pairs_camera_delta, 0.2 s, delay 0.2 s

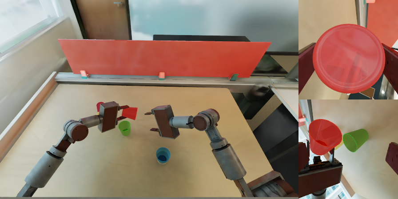R 5 118 764, -64 11 76, 32 94 14, 84. L -139 73 834, 68 -16 72, 22 -89 -41, 62. Base. Camera 831, 0 -68 -73

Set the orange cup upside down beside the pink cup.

R: position x=+25 y=+50 z=-17 rotation rx=+13.8 ry=+5.0 rz=-22.5 | L: position x=-36 y=-28 z=+36 rotation rx=+7.6 ry=-12.9 rz=+21.9 grip=-41
